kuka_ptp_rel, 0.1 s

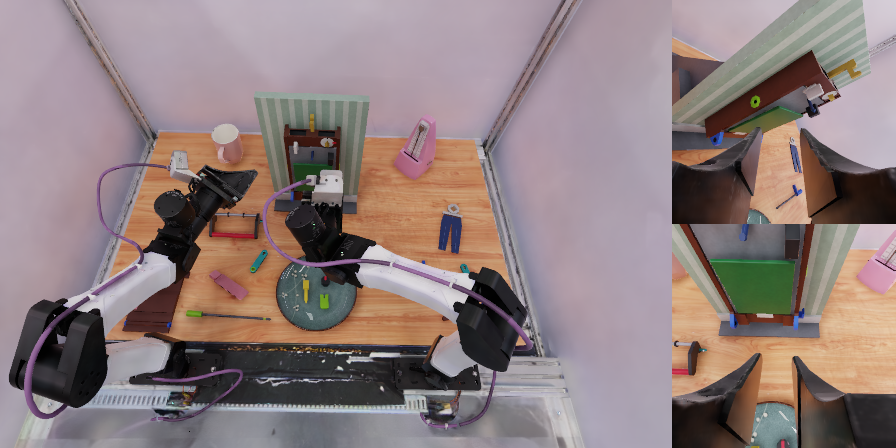R joints 58 89 65 -4 54 25, 331 -30 229, 96 0 -28, 0 -100 -1, 27. L joints -15 72 35 42 11 -54, 379 145 273, 90 -42 6, -30 -52 80, 36. Camera -120 -49 917, 50 -1 -86, 1 -100 2

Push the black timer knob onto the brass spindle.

R: PTP_REL {A1 -0.43, A2 0.95, A3 2.98, A4 -6.06, A5 -2.63, A6 2.85}
R: GRIP(28.3)
L: PTP_REL {A1 2.20, A2 -1.09, A3 -0.70, A4 -0.02, A5 3.11, A6 3.38}
L: GRIP(36.0)
